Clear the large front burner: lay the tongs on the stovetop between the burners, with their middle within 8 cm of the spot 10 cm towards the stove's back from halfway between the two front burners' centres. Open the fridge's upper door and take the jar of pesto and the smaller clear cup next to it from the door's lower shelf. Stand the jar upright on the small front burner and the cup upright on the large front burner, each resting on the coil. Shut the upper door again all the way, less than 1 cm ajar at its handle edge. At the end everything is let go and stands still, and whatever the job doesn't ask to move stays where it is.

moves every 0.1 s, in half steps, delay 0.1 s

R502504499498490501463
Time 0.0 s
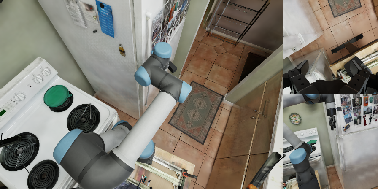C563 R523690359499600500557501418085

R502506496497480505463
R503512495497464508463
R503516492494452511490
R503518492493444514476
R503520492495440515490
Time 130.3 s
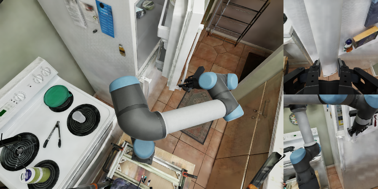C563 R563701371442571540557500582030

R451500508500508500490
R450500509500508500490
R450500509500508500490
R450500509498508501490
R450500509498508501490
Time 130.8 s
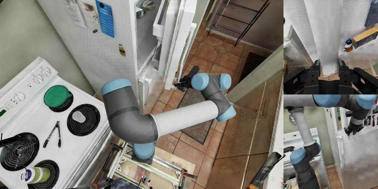C563 R556701373444571542559500580030

R454500508498506501490
R454500508500506500490
R454500511500506500490
R451500511500506500490
R450500512501508502490
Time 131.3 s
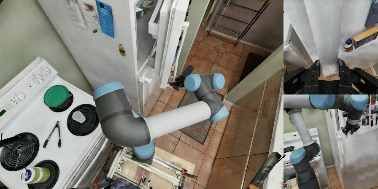C563 R549701374445571544562500578030

R450500512500508503490
R450500512500508503490
R450500512498508501490
R455500513500506500490
R454502514500506500490
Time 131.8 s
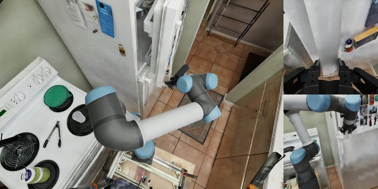C563 R543701376447571546565500576030

R454502514500506500490
R451502517500506503490
R449502515500506503490
R448502516500508503490
R448502516500508503490
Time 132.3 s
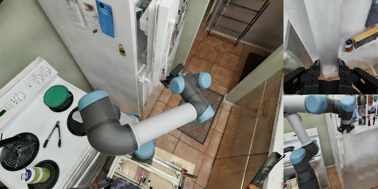C563 R536701378448571548568500574030

R449502518501508502490
R454502517501506502490
R454502517501506502490
R456502517498506501490
R458502516498506501490
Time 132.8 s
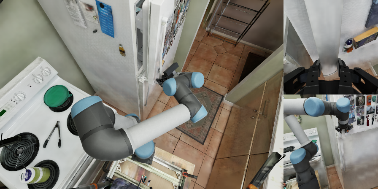C563 R529701381450571550570499571030

R459502514
R462502515500506503490
R465502515
R468502512
R471502512501504502490
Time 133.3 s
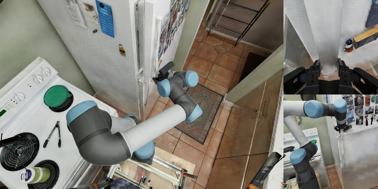C563 R524701383451571551572500569030

R474502510
R477502510
R478502509500504500490
R483502507
R484502506
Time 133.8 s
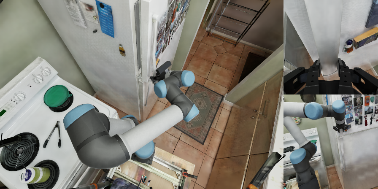C563 R520701385452571552573500568030

R486502505
R487502506
R488502505
R488502505
R488502505500502500490
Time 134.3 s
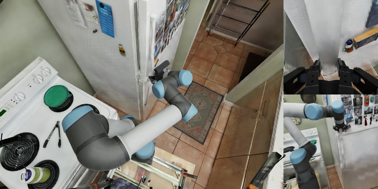C563 R519701386453571552574500567030

R490502504
R490502504
R490502504
R490502504
R490502504500502503490
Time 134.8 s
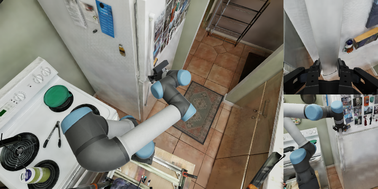C563 R517701386453571553574499567030

R490502504
R490502504
R491502502
R491502502
R491502502
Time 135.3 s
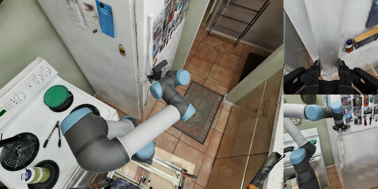C563 R516701387453571553575500566030

R494502502
R496502501
R496502501
hold
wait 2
R497502500500502500518
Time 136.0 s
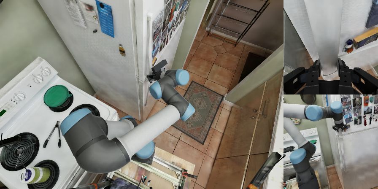C563 R515701387453571553575500566030

R499502498500502500518
R499502498500502500518
R499502498500502500518
R508498491498500501510
R515496481
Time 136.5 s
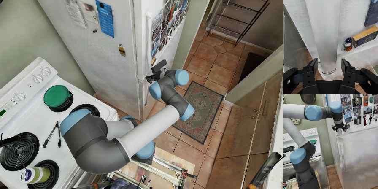C563 R515701387454571554575499566048

R523494475
R527492471
R529490469
R523492475
R520482480
